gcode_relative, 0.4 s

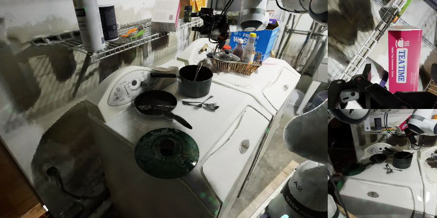R 743 -194 349, 77 64 -6, -34 50 80, 84. Camera 14 523 541, 65 -49 -58, -60 -80 1

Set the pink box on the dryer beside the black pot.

G91 G1 X-0.4 Y-0.4 Z-0.8 A-0.1 B0.3 C0.0 S84.1
